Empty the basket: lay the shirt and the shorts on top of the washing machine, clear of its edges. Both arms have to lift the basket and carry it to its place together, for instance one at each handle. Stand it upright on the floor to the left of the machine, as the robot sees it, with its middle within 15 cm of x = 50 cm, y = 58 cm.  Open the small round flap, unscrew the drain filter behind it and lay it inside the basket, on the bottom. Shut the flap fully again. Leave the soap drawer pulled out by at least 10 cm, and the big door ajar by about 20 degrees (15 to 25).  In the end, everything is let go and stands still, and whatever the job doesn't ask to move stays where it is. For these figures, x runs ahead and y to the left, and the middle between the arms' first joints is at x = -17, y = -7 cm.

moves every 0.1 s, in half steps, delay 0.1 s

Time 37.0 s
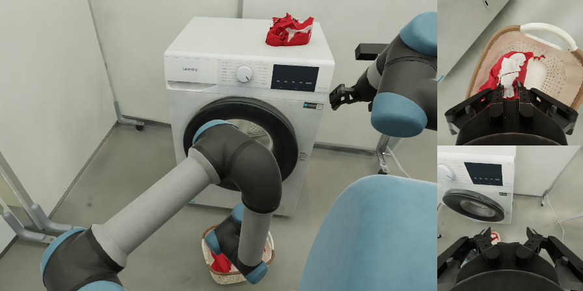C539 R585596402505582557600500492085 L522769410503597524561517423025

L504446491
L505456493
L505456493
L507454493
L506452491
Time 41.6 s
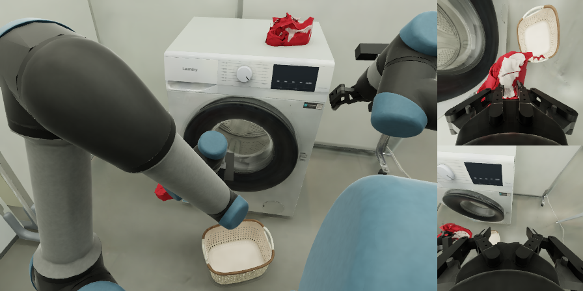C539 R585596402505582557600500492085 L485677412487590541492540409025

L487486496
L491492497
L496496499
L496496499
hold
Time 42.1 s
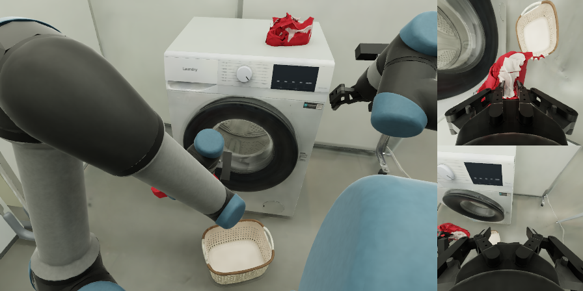C539 R585596402505582557600500492085 L483675412487590542489540409025

hold
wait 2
L503480516502500498490
L499418553505502495490
L488320600512506490490
L458202638522510486490
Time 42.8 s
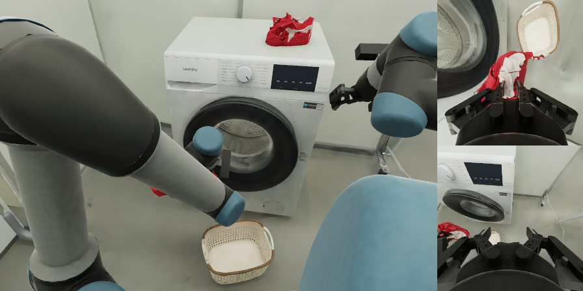C539 R585596402505582557600500492085 L482673412487590542489541409025

L458232617520510488490
L462290584517506491490
L426226576521508492490
L438288552517506495490
L392190546526510495490
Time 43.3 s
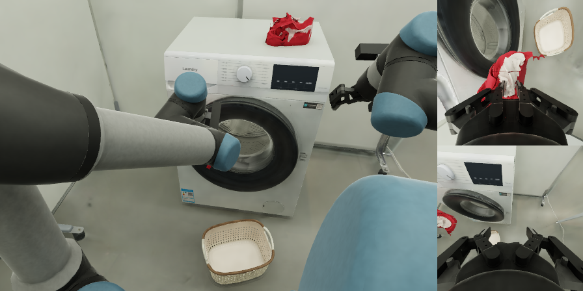C539 R585596402505582557600500492085 L476635430494586551488550414025

L410250530522508496490
L430310517516506497490
L402260497520506498490
L382230475524506500490
L398270474520506500490
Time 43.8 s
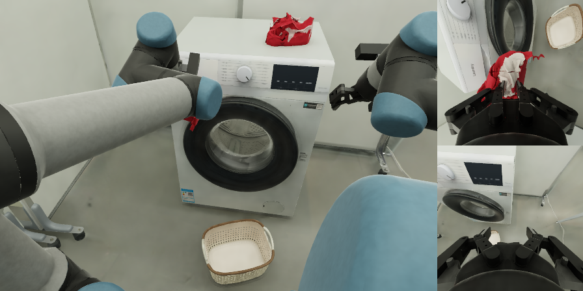C539 R585596402505582557600500492085 L463599434497580560486559420025

L407298468518506501490
L438366475513504502490
L464418482508502501490
L482454491
L493476495
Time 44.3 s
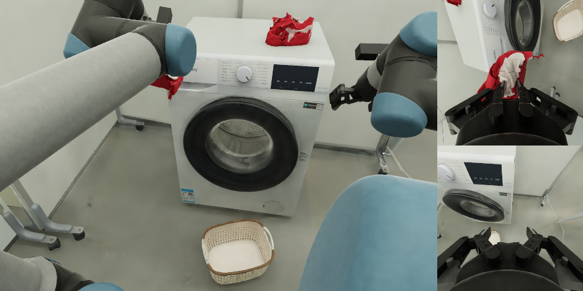C539 R585596402505582557600500492085 L451573430498575566483565426025

L498488498
L500492500
L502494502
hold
hold
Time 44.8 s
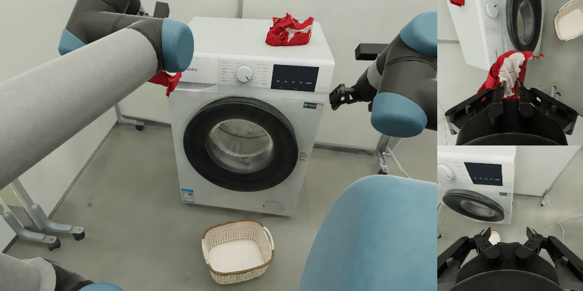C539 R585596402505582557600500492085 L450570430498574567483566426025

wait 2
L500504500
L500504500
L500504500
L500504500
L500504500
L503500508
L515486526
L532468553502502498490
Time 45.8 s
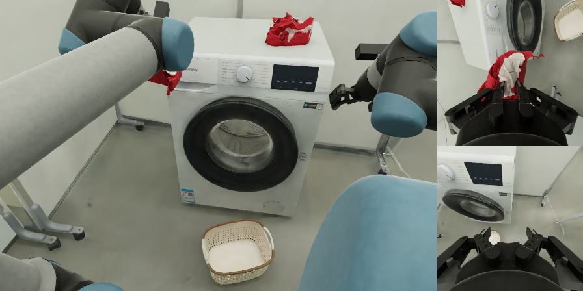C539 R585596402505582557600500492085 L450570430499574567483566427025

L552444586505504495490
L573424621507506493490
L593412654509508492490
L612406681510508490490
L626406703510510490490
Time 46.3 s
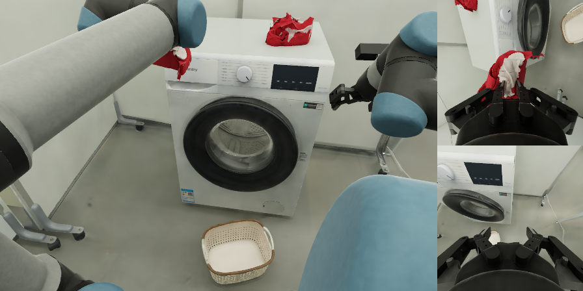C539 R585596402505582557600500492085 L458562444502573569484568428025

L602428660509508492490
L610436669509508492490
L615446674509508492490
L627454688510510490490
L635464697512510490490
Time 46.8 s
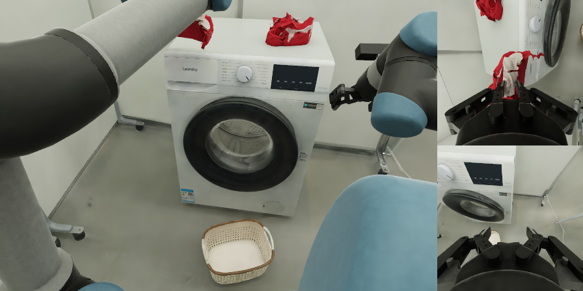C539 R585596402505582557600500492085 L475551471508569572484572432025

L636478693512510490490
L630490678512510490490
L618502658510510490490
L603510632509510492490
L584514603507508493490
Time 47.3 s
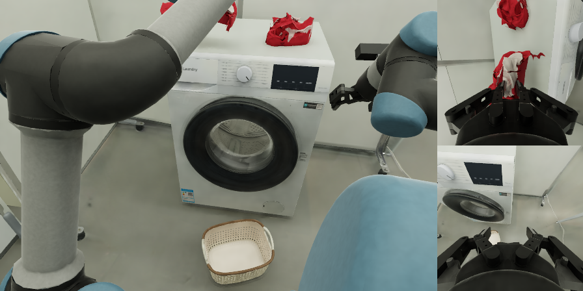C539 R585596402505582557600500492085 L494548499515564575485577438025

L562512574505506495490
L541508545
L525504526
L514502512
L509500504
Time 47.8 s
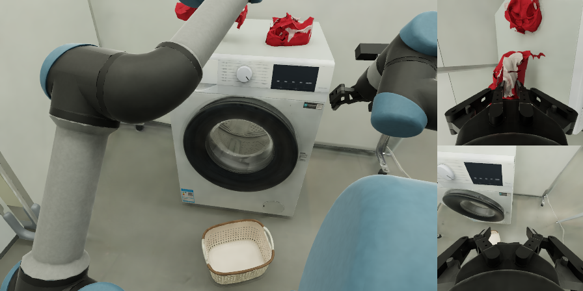C539 R585596402505582557600500492085 L502550510519562576485579440025

L506500501
L504498501
L504498499
hold
hold
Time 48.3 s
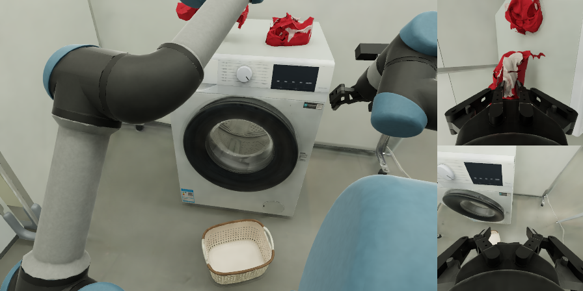C539 R585596402505582557600500492085 L503550511519562576485579440025

hold
L500512502
L503524504496500501490
L505534505
L505542507494500501490
L508548509492500501490
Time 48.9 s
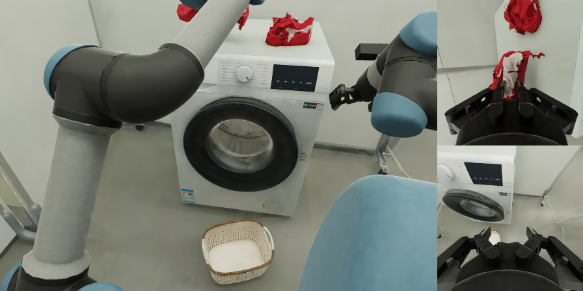C539 R585596402505582557600500492085 L503552511519562576485578440025

L508552509492500501490
L505544507494500501490
L505544507494500501490
L505546507494500501490
L506548509494500501490
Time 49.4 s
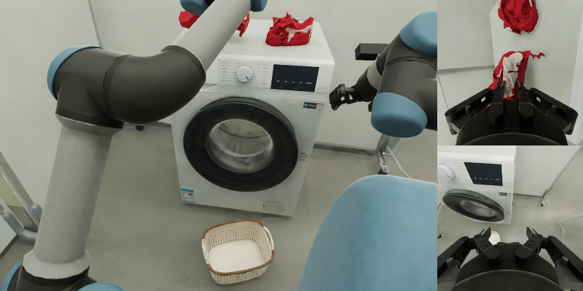C539 R585596402505582557600500492085 L504558512519565574484576437025

L508550509494498501490
L508552509492498501490
L508554509492498501490
L505544507494500503490
L503534506
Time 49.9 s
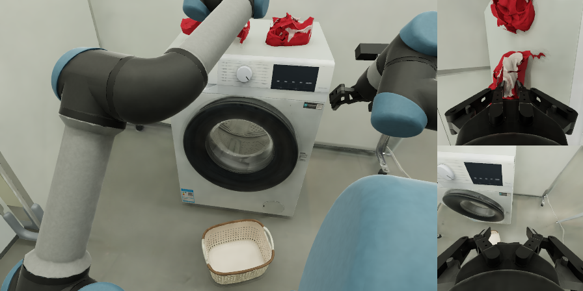C539 R585596402505582557600500492085 L506564513518567572484574435025

L501522504
L500514502498500500540
L500510502498500500540
L498506500500500500540
L498504500500500500540
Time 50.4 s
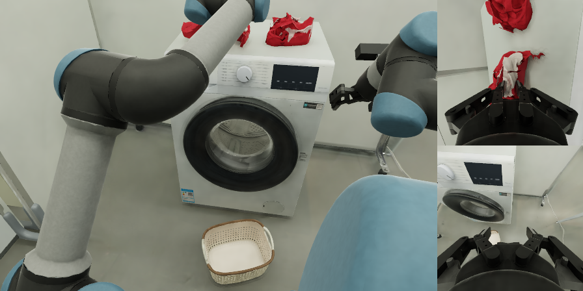C539 R585596402505582557600500492085 L506567514518568571483573434028

L498502500500498500540
L498498500500498500540
L498496500500498500525
L500496500500500500520
L500496500500500500516
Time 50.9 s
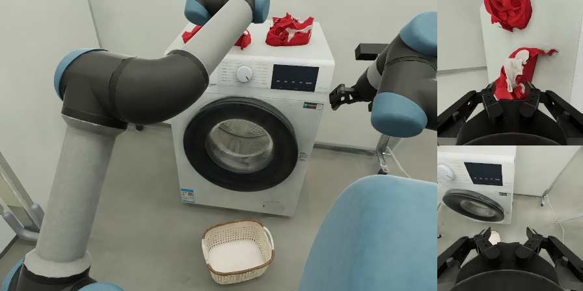C539 R585596402505582557600500492085 L506568514517569571483573433074

L500496500500500500505
hold
hold
hold
hold
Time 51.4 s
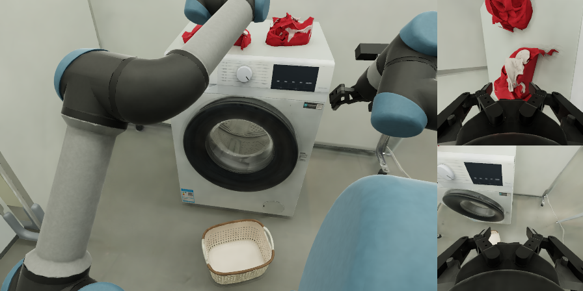C539 R585596402505582557600500492085 L506568514517569571484573433085

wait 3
L499492492
L498482486
L496472480
L493462475
L493456471
L493458473
L493456473
L493456473
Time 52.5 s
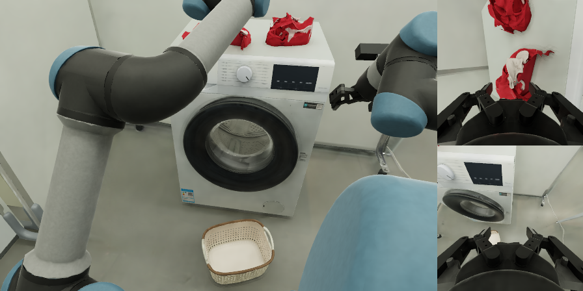C539 R585596402505582557600500492085 L505564511517569571483573433085

L493454471
L492452469
L492450469
L493454471
L494466479
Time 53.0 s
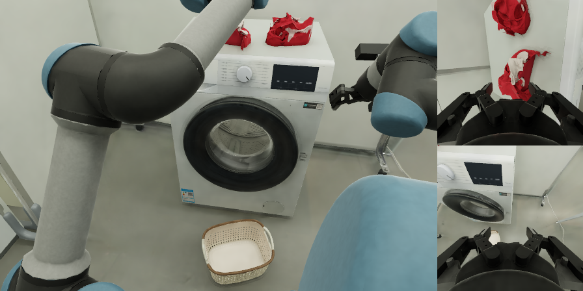C539 R585596402505582557600500492085 L504558507517569570483573433085

L495474485
L498480490
L499484492
L499486494
L499488494
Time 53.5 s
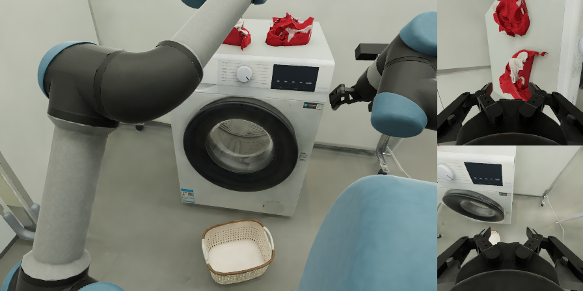C539 R585596402505582557600500492085 L504556505517569570483572433085

L499490496
L500494498
hold
hold
hold
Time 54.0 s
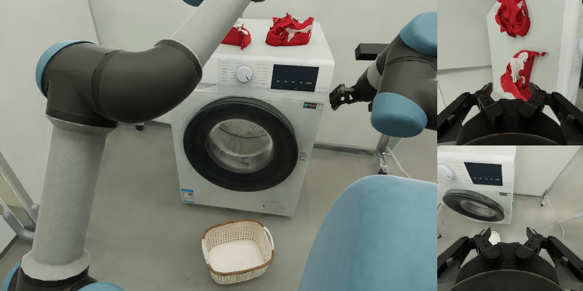C539 R585596402505582557600500492085 L504554505517568571484573434085

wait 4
L500504502
L500504502
L500504500
L500506500504500499500
L498510498506500499500
L497512494512500498500
L494514489516500497500
L491516481522500496500
L487520472526500495500
